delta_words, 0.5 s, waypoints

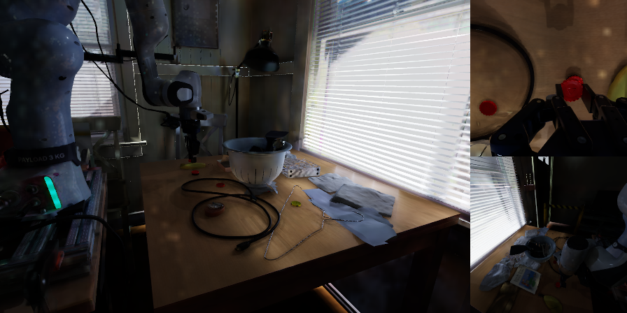R -178 293 987, -1 100 3, -44 -3 90, 31. Camera 373, 0 28 96, 100 -1 0

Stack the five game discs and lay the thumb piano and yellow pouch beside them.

R right 3 down 45 away 24 tipnear 2 cw 1 tipright 1 close 31
